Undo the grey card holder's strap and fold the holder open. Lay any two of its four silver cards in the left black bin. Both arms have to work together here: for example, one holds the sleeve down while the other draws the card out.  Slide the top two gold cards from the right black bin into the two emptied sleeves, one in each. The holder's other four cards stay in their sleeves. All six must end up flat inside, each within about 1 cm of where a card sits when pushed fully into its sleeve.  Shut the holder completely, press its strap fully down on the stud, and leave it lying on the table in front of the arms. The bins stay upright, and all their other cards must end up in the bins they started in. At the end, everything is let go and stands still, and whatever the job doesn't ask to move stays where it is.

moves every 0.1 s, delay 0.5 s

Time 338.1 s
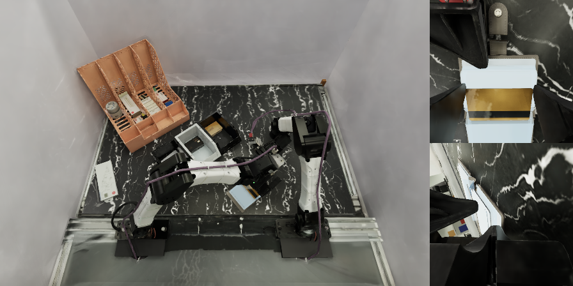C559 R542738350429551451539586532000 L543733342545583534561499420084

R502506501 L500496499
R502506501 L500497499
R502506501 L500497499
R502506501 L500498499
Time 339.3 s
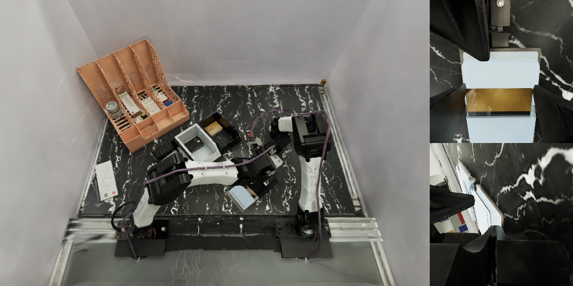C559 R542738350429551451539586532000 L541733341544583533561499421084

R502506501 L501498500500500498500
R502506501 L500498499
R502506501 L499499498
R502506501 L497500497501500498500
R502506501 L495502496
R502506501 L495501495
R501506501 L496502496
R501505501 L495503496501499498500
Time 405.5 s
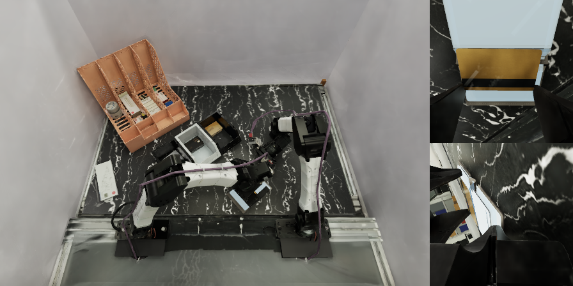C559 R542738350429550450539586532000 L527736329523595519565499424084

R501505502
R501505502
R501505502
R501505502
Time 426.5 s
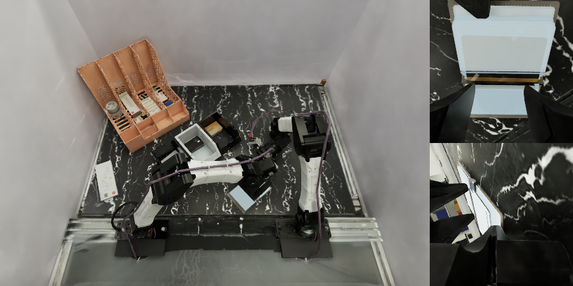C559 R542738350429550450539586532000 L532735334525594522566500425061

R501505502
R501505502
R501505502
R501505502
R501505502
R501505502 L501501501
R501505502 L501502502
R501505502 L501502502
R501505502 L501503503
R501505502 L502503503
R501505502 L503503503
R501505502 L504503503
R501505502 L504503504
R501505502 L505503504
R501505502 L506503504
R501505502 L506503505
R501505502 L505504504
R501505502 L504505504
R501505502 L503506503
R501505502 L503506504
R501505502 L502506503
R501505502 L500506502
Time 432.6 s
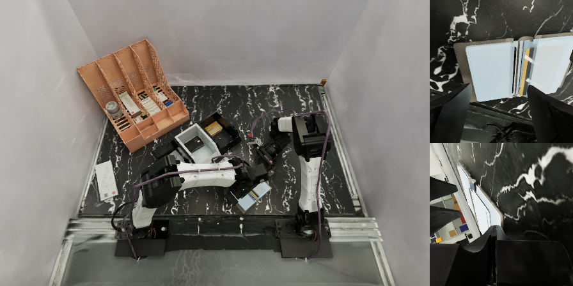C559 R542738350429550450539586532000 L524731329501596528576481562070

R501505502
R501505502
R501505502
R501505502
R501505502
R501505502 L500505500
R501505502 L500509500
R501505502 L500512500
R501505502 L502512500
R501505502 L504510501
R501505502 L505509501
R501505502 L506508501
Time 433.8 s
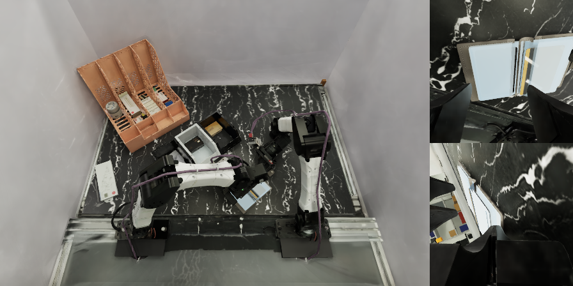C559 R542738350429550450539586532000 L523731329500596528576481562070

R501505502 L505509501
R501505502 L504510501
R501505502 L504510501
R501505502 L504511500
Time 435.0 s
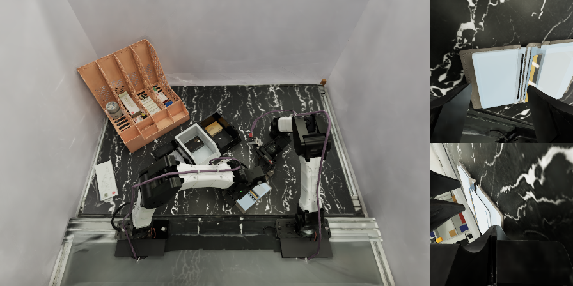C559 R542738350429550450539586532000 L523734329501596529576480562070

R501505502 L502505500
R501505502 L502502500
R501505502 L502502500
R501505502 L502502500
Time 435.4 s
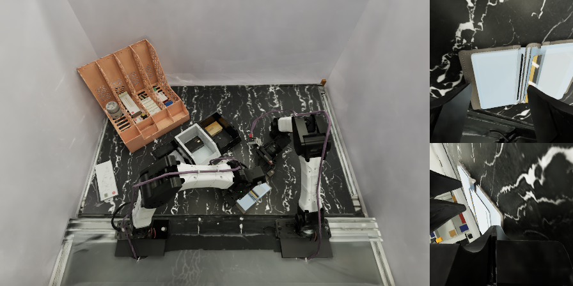C559 R542738350429550450539586532000 L523735329501596529576481562070

R501505502 L502502500
R501505502 L502502500
R501505502 L502501500
R501505502 L502501500
R501505502
R501505502
R501505502
R501505502 L502502500
R501505502 L502502500
R501505502 L502503501
R501505502 L502503501
R501505502 L502503501
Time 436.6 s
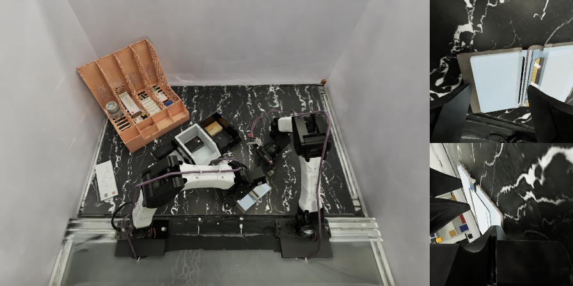C559 R542738350429550450539586532000 L523736329501596529577481561070

R501505502 L502503500
R501505502 L502503500
R501505502 L502503500
R501505502 L502503500
R501505502 L502503500
R501505502 L502503501
R501505502 L502503501
R501505502 L502503500
R501505502 L502503500
R501505502 L502503500
R501505502 L502503500
R501505502 L502503501
R501505502 L502502500
R501505502 L502500500
R501505502 L502499500
R501505502 L501498500
R501505502 L501498500
R501505502 L501498500
R501505502 L502498501
R501505502 L503498502
R501505502 L505498503
R501505502 L506498503
R501505502 L507498504
R501505502 L507498505
R501505502 L508498506501498497500
R501505502 L509498507501498497500
R501505502 L510497508501498497500
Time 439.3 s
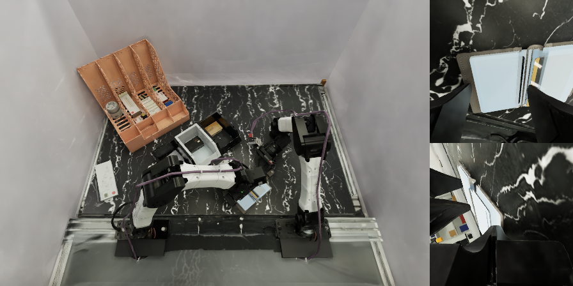C559 R542738350429550450539586532000 L523736329500596528577482561070

R501505502 L511497508501498497500
R501505502 L511497508501498496500
R501505502 L511497508501497496500
R501505502 L510497508501497495500
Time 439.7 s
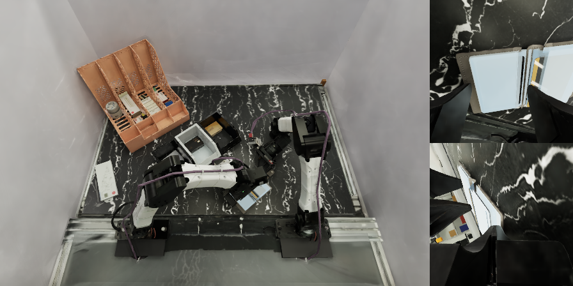C559 R542738350429550450539586532000 L523736329499596528578483561070

R501505502 L510497508501497495500
R501505502 L510497508502497495500
R501505502 L510497508502497495500
R501505502 L510497508502497495500
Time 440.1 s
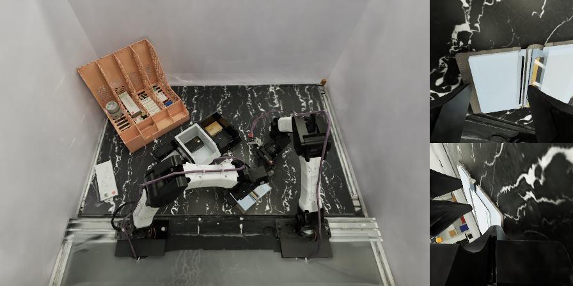C559 R542738350429550450539586532000 L523737329498596527579485560070

R501505502 L510497508502497495500
R501505502 L510497508502497495500
R501505502 L510497508502497495500
R501505502 L510497508502497495500
R501505502 L510497508502497495500
R501505502 L510497508502497495500
R501505502 L510497508502497495500
R501505502 L510497508502497495500
R501505502 L507496505502497495500
R501505502 L504496503502497495500
R501505502 L501495501502497495500
R501505502 L499495499502497495500
R501505502 L498495499502497496500
R501505502 L498494499502497496500
R501505502503499500500 L497492500502497496500
R501505502 L497490500503497495500
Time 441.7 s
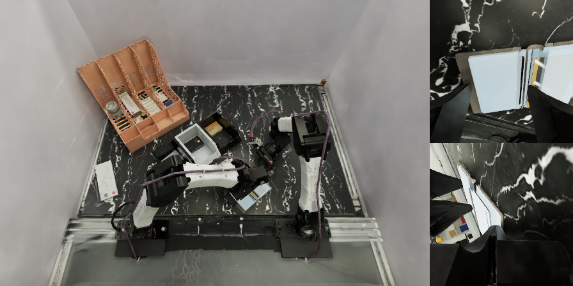C559 R542738350429550450539586532000 L523737329498596527579484560070

R501505502 L497489500503497495500
R501505502 L497489500503497496500
R501505502 L497490500502497497500
R501505502 L497490500502497498500
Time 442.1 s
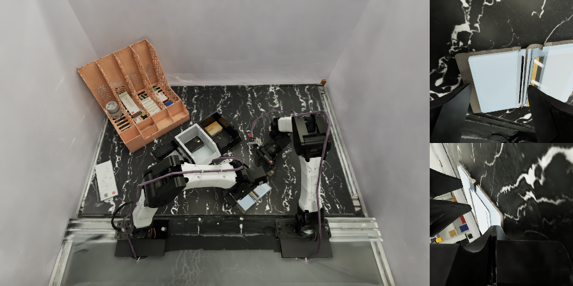C559 R542738350429550450539586532000 L523736329500596528578482560070

R501505502 L497490500502497498500
R501505502 L497490500502497498500
R501505502 L497490500502498498500
R501505502503499500500 L498491499
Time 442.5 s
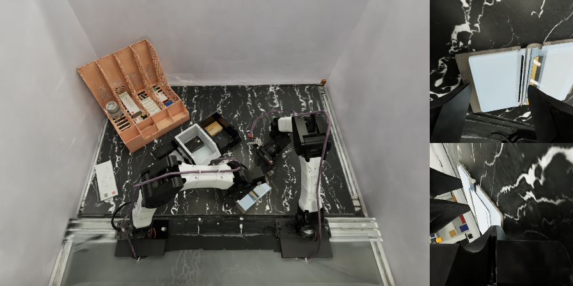C559 R542738350429550450539586532000 L523736329503596529577480560070

R501505502 L499491500
R501505502 L500492501
R501505502 L499494502
R501505502503499500500 L499497501
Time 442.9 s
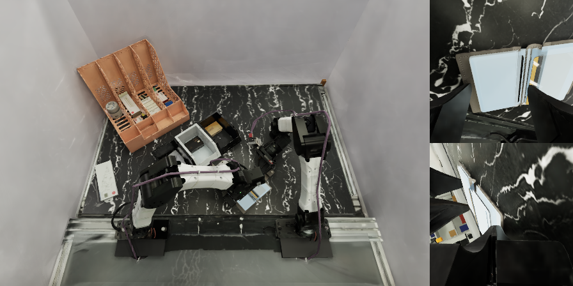C559 R542738350429550450539586532000 L523736329503595530576478561070

R501505502 L499499501
R501505502
R501505502
R501505502503499500500
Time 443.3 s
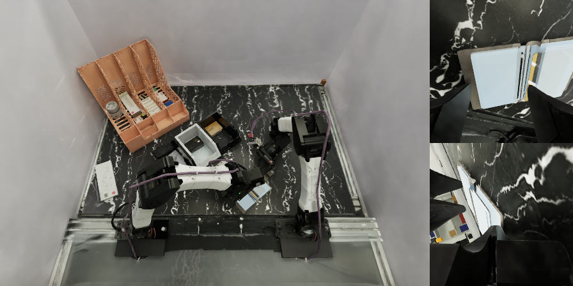C559 R542738350429550450539586532000 L523734329505595531575477561070

R501505502503499500500
R501505502 L502499500
R501505502 L502499500
R501505502 L502499500
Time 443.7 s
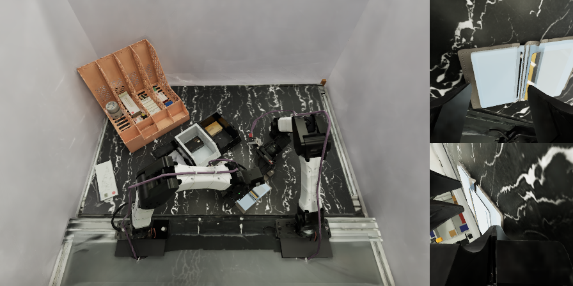C559 R542738350429550450539586532000 L523734329504595531576477561070

R501505502503499500500 L502499501
R501505502 L502499501
R501505502503499500500 L502500501
R501505502503499500500 L501502500
R501505502503499500500 L501504500
R501505502503499500500 L500505500
R501505502503499500500 L500506501
R501505502503499500500 L501506501
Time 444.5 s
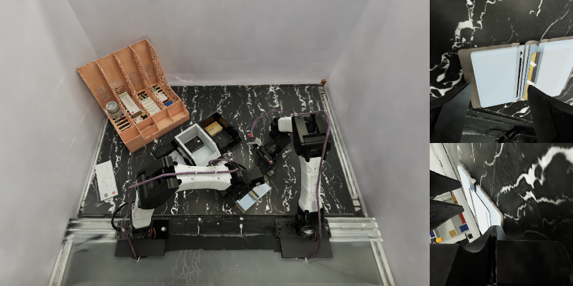C559 R542738350429550450539586532000 L523734329505595531575476561070

R501505502503499500500 L501506501
R501505502503499500500 L502507501
R501505502 L502507501
R501505502 L503507502
R501505502503499500500 L502507502
R501505502503499500500 L502508502
R501505502 L501509501
R501505502 L501509501
R501505502503499500500 L501508501
R501505502 L501507501
R501505502 L501503501
R501505502 L502500501
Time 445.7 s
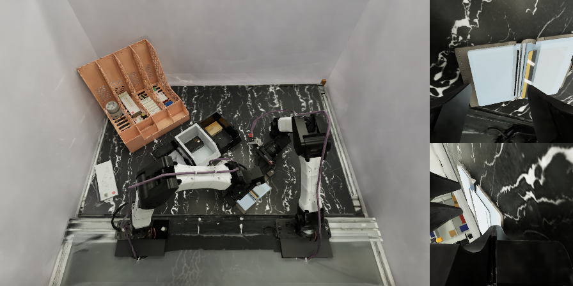C559 R542738350429550450539586532000 L523733329505595531575476561070

R501505502503499500500
R501505502503499500500
R501505502503499500500
R501505502503499500500
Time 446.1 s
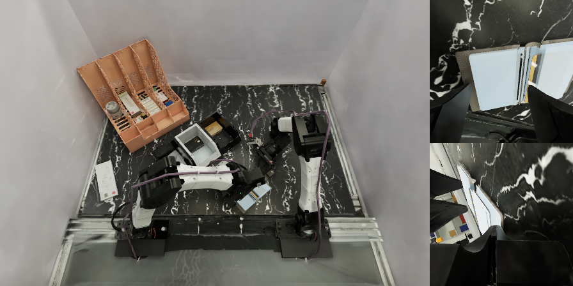C559 R542738350429550450539586532000 L523735329504595531576477561070

R501505502503499500500
R501505502503499500500
R501505502503499500500
R501505502503499500500 L500500501
R501505502 L501500501
R501505502 L502500502
R501505502503499500500 L502501502
R501505502503499500500 L501502502
R501505502503499500500 L501502502
R501505502503499500500 L502502502
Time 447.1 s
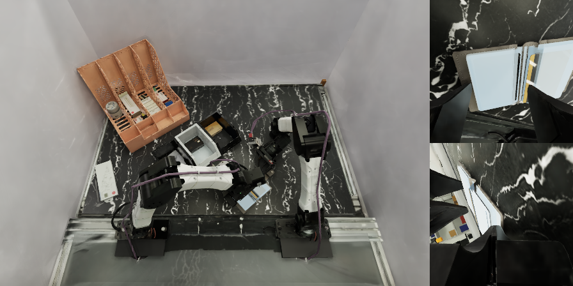C559 R542738350429550450539586532000 L524735330504595531576477561070

R501505502 L502502502
R501505502503499500500 L501502501
R501505502503499500500 L499502500
R501505502503499500500 L498502500
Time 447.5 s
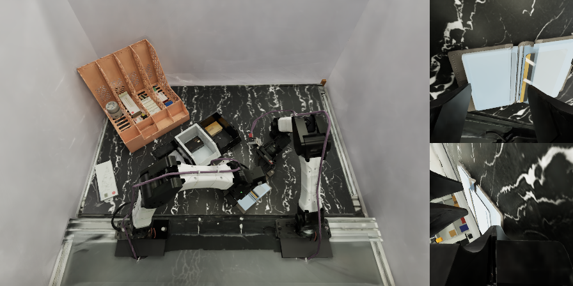C559 R542738350429550450539586532000 L525735330505595531576476561070

R501505502503499500500 L498502500
R501505502503499500500 L498502500
R501505502503499500500 L498502500
R501505502503499500500 L499502500
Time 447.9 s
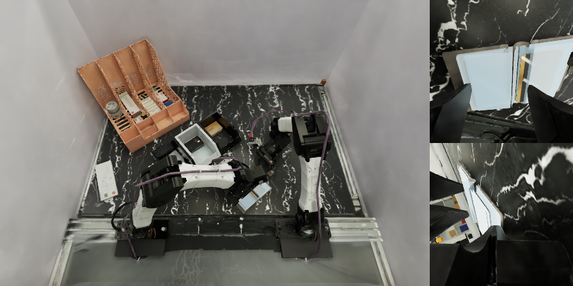C559 R542738350429550450539586532000 L526735331505595531576476561070

R501505502 L499502499
R501505502503499500500 L499502499
R501505502503499500500 L499502500
R501505502503499500500 L499502499
R501505502503499500500 L499502500
R501505502503499500500 L499502500
R501505502503499500500 L499502500
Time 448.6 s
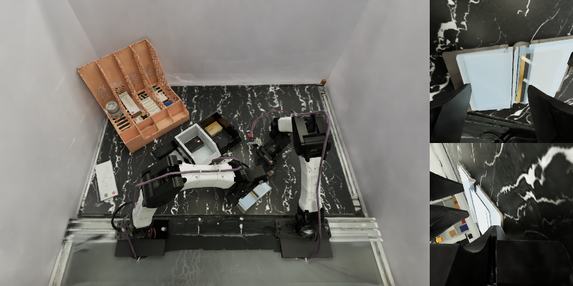C559 R542738350429550450539586532000 L526735331505595531576477561070

R501505502 L499502499
R501505502503499500500 L500501500
R501505502 L501501502
R501505502503499500500 L502501503501499500500
R501505502503499500500 L503501503
R501505502503499500500 L505501504502500498500
R501505502503499500500 L506500505
R501505502503499500500 L507500506502500497500
R501505502503499500500 L508500507503500497500
R501505502503499500500 L508500507503500497500
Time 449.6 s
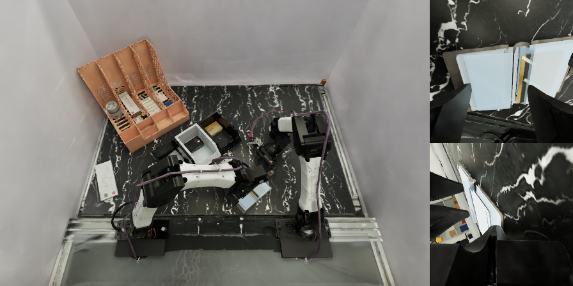C559 R542738350429550450539586532000 L526735331504595530576477561070

R501505502503499500500 L508500507503499497500
R501505502503499500500 L508500507503499497500
R501505502503499500500 L508500507503499497500
R501505502503499500500 L508500507503499497500
R501505502503499500500 L508500507503499497500
R501505502503499500500 L508500507503499497500
R501505502503499500500 L508500507503499497500
R501505502503499500500 L508500507503499497500
R501505502503499500500 L508500507503499497500
R501505502503499500500 L507500507503499497500
R501505502503499500500 L507500507503499497500
R501505502503499500500 L507500507503499497500
R501505502503499500500 L508500507503499497500
R501505502503499500500 L508500507503499497500
R501505502503499500500 L504500504502499497500
R501505502503499500500 L501500502502499498500
R501505502503499500500 L501499501
R501505502503499500500
R501505502503499500500 L501497501502499497500
R501505502503499500500 L501496502503499497500
R501505502503499500500 L501494502503499496500
R501505502503499500500 L502493502504499495500
R501505502503499500500 L503490503505499494500
R501505502503499500500 L503488503506499492500
R501505502503499500500 L504486504507499491500
R501505502 L505484505508499491500
R501505502503499500500 L505484505508499492500
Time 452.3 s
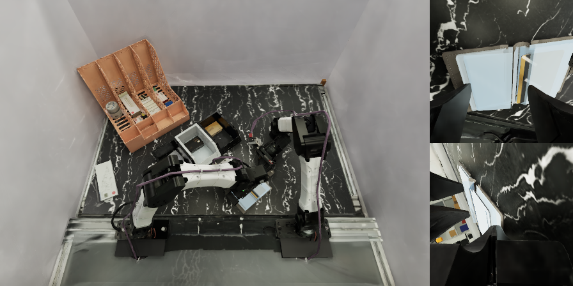C559 R542738350429550450539586532000 L526735331504595530576478561070

R501505502503499500500 L505485505507499494500
R501505502503499500500 L505485505507499494500
R501505502503499500500 L505485505507499494500
R501505502503499500500 L505485505506499494500
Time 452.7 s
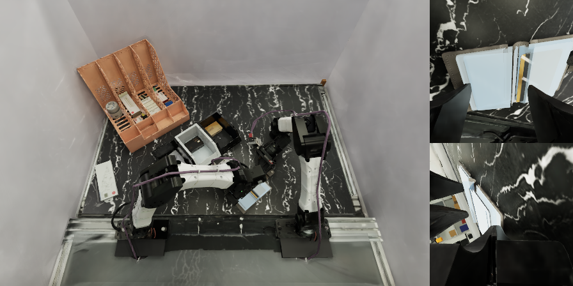C559 R542738350429550450539586532000 L526735331508595532575474560070

R501505502503499500500 L505485505506499494500
R501505502503499500500 L505486505506498495500
R501505502503499500500 L505487505505498496500
R501505502503499500500 L505488505503498496500
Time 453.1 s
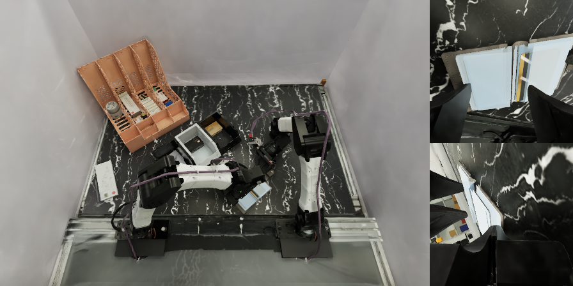C559 R542738350429550450539586532000 L526735331508594532575473560070

R501505502503499500500 L504491504502498497500
R501505502503499500500 L504495504501498497500
R501505502503499500500 L504497504
R501505502503499500500 L504499503
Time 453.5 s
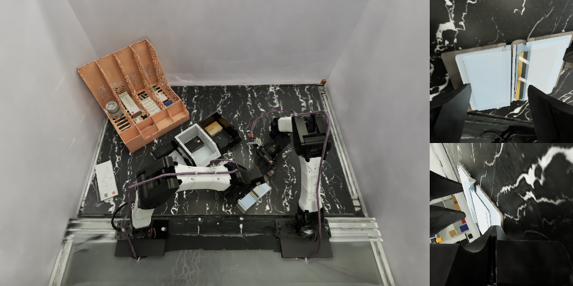C559 R542738350429550450539586532000 L526733331510593536575470558071

R501505502503499500500 L504499503
R501505502503499500500 L504499503
R501505502503499500500 L504499503
R501505502503499500500 L504499503
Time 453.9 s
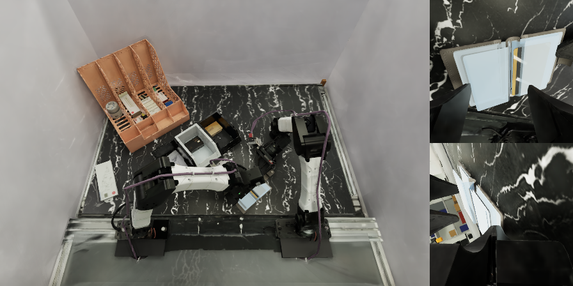C559 R542738350429550450539586532000 L526731331511592537575468558071

R501505502503499500500 L504499502
R501505502503499500500 L504499502
R501505502503499500500 L504499502
R501505502503499500500 L503499502
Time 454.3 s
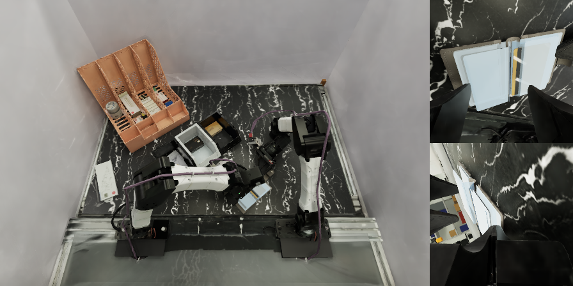C559 R542738350429550450539586532000 L526731331511592537574468559071

R501505502503499500500 L503499502
R501505502503499500500 L503496501504500494500
R501505502503499500500 L503492500508500489500
R501505502503499500500 L503488501512500485500
R501505502503499500500 L505483502514500483500
R501505502503499500500 L507482503514501485500
R501505502503499500500 L501490494509504491500
R501505502503499500500 L496503489503506500500
R501505502503499500500 L495510486500507505500
R501505502503499500500 L497514487496508510500
R501505502503499500500 L498515488494508513500
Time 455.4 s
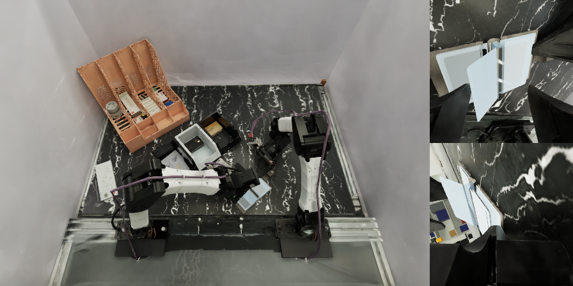C559 R542738350429550450539586532000 L530722337530578554558440554071

R501505502503499500500 L503516490492509515500
R501505502503499500500 L504521492491509517500
R501505502503499500500 L500531493490510520500
R501505502503499500500 L497537490489511523500
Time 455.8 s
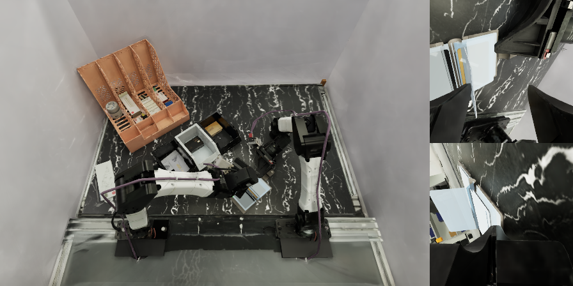C559 R542738350429550450539586532000 L533718340536572560551431551071

R501505502503499500500 L492539483489512522500
R501505502503499500500 L492538481489512521500
R501505502503499500500 L490540479489512520500
R501505502503499500500 L492539480489512519500
